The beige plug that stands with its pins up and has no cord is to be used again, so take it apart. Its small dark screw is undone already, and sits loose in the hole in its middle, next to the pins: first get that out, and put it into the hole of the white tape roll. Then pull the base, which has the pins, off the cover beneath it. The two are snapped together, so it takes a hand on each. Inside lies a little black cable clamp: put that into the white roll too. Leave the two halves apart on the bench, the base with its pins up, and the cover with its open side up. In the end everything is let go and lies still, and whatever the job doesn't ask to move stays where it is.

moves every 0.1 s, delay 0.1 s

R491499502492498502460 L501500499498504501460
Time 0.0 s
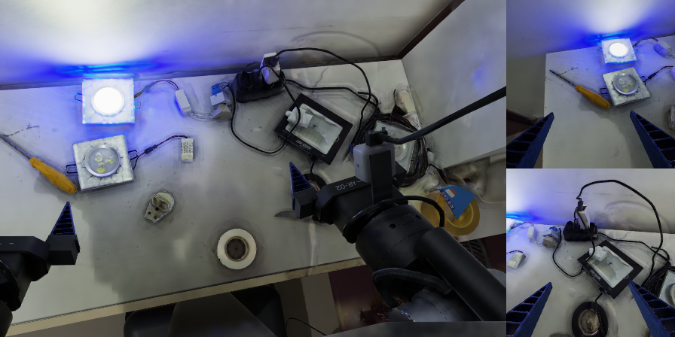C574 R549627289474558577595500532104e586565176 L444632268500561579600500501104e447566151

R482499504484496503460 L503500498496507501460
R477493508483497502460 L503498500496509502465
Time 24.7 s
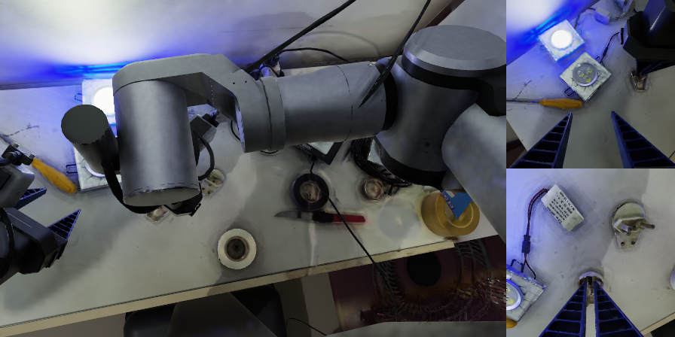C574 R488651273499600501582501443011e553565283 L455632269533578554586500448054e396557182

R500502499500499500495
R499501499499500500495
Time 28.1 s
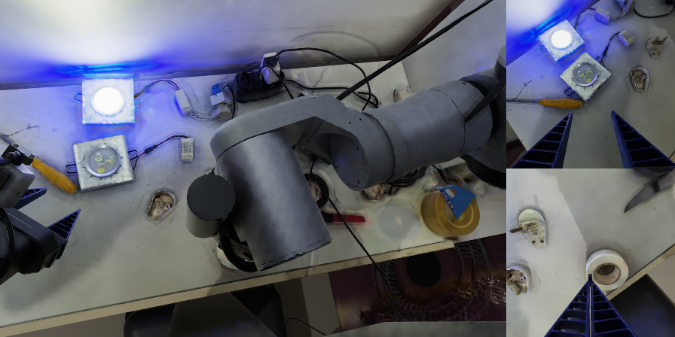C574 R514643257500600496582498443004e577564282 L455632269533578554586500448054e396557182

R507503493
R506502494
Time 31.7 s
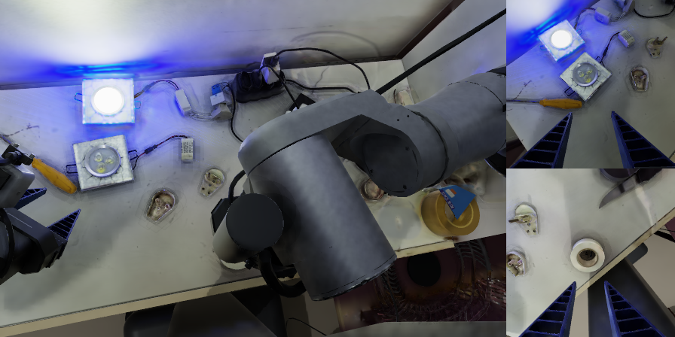C574 R519631252500600495583497444039e581561283 L455632269533578554586500448054e396557182

hold
hold
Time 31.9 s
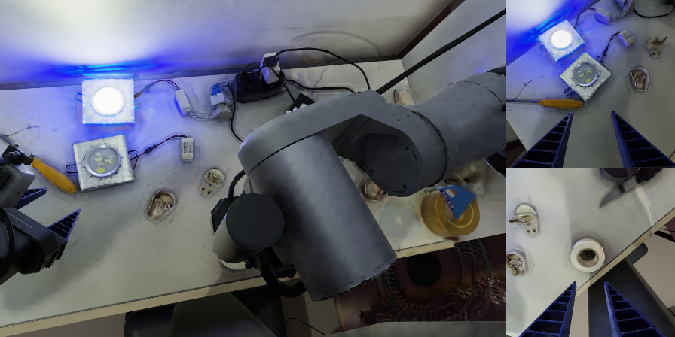C574 R519631252500600495583497444039e581561283 L455632269533578554586500448054e396557182

hold
hold
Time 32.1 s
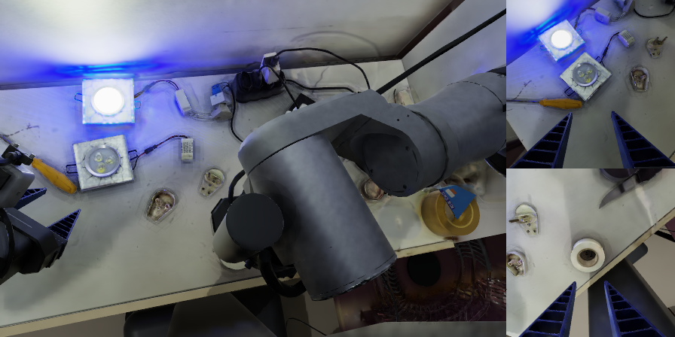C574 R519631252500600495583497444039e581561283 L455632269533578554586500448054e396557182

hold
hold
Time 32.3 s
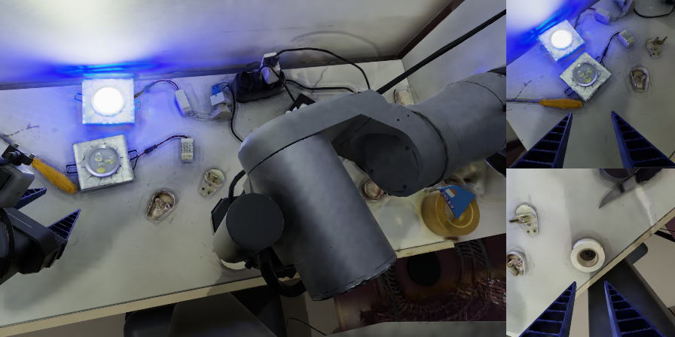C574 R519631252500600495583497444039e581561283 L455632269533578554586500448054e396557182

hold
hold
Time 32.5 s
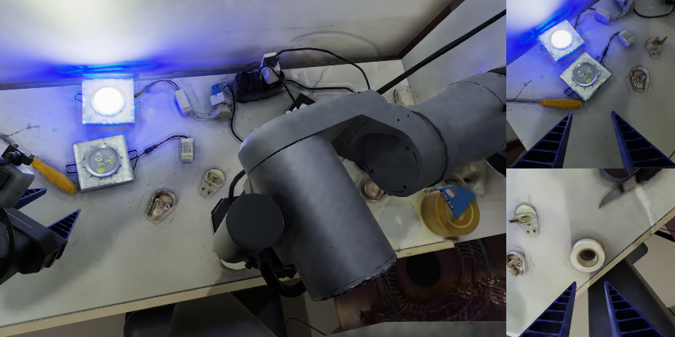C574 R519631252500600495583497444039e581561283 L455632269533578554586500448054e396557182

hold
hold
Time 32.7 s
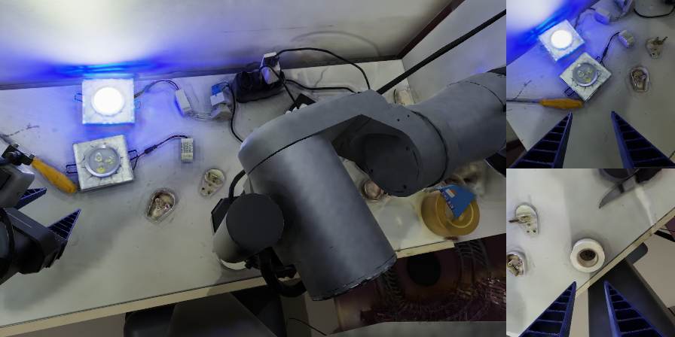C574 R519631252500600495583497444039e581561283 L455632269533578554586500448054e396557182

done
